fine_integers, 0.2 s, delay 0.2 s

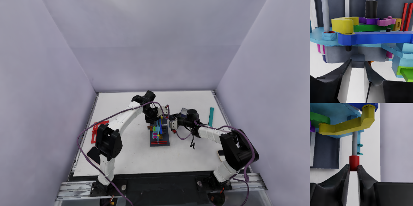R 398 -77 128, 41 86 -32, 61 0 79, 14. L 361 38 144, 0 -48 -88, -100 0 0, 22. Camera -55 41 878, 62 -2 -79, -4 -100 0
39818,-7673,12835,-12150,-21686,-17878,1410,36067,3760,14411,19431,-19364,4917,2157

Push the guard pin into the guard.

39397,-7736,12622,-11912,-21689,-17806,0,36061,3769,14388,19440,-19360,4906,997
